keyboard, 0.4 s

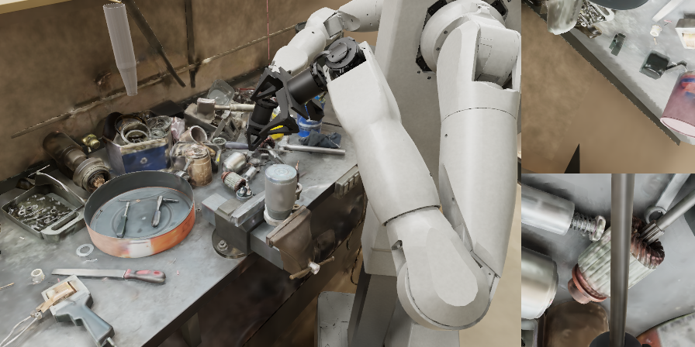R -28 675 1079, -29 95 -9, -1 -10 -100, 22. L 0 403 771, -79 61 12, 21 44 -87, 89. Camera 833, 0 59 81, 100 0 0

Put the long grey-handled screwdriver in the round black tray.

R> a52 r2 s25 k2 e13 j1 x22
